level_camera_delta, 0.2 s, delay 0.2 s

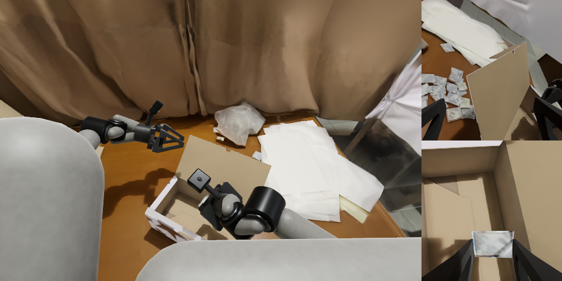R -14 543 281, -44 77 47, 61 -13 78, 38. L -101 471 456, 96 27 -4, 13 -56 -82, 90. Base. Camera 667, -1 72 70, 100 1 0

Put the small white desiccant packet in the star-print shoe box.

R487537514507500492495 L519512495498500500500 B500500500
